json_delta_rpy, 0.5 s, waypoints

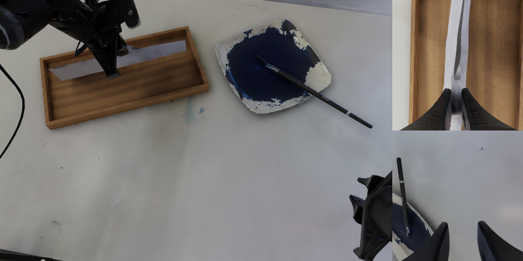R 233 -286 138, 52 3 -85, -84 21 -50, 25. L 466 190 128, 36 -19 -91, -86 -44 -25, 9. Camera 81 -29 644, 40 6 -92, 16 -99 0

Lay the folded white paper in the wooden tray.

{"right": {"position": {"x": 0.0, "y": 0.2, "z": -0.1}, "rotation": {"roll": 0.1, "pitch": 0.0, "yaw": -0.1}, "grip": 0.26}, "left": {"position": {"x": -18.7, "y": 2.4, "z": -65.1}, "rotation": {"roll": -3.3, "pitch": 6.8, "yaw": 0.2}, "grip": 0.00}}
